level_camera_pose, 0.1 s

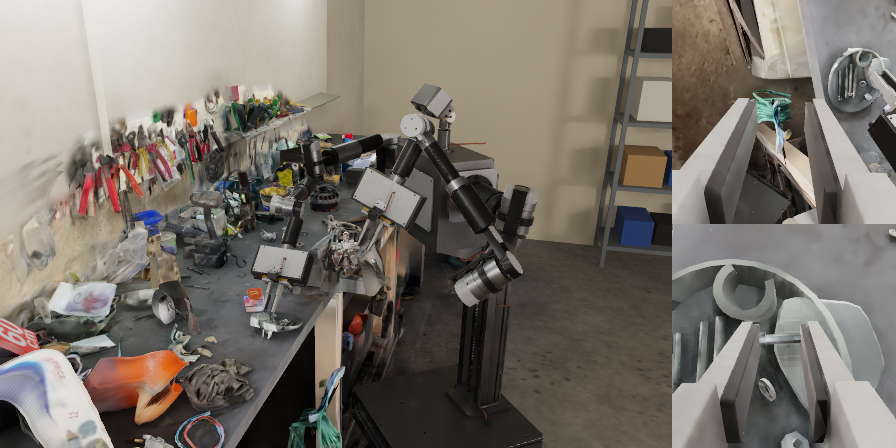R -176 743 1394, -25 71 -66, -94 0 35, 16. L 69 519 1289, -43 90 -9, -81 -34 47, 18. Camera 805, 0 34 94, 100 0 0
R456686599475571434406500535016 L517630572457590491419466547018

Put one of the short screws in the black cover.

R458689597476571434406501535000 L517630572457590492419466547017
